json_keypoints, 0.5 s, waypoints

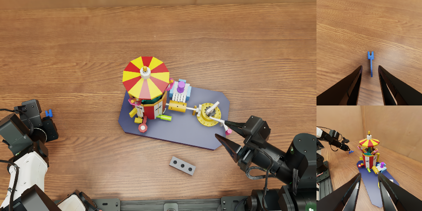R 183 -125 254, 61 73 -31, 76 -65 -1, 37. L 271 399 61, 64 18 -75, 28 -96 0, 36. Camera 30 36 886, 33 -1 -94, -2 -100 0
{"right": {"points": [108.8, -212.3, 291.2, 160.9, -106.6, 254.7, 204.4, -143.7, 254.0]}, "left": {"points": [194.4, 377.1, 150.6, 278.8, 372.4, 61.1, 263.3, 425.7, 60.8]}}

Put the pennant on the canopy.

{"right": {"points": [108.9, -212.3, 291.2, 160.4, -106.2, 254.7, 204.9, -144.1, 254.0]}, "left": {"points": [196.8, 376.0, 134.5, 278.4, 371.1, 42.1, 261.5, 425.1, 41.7]}}
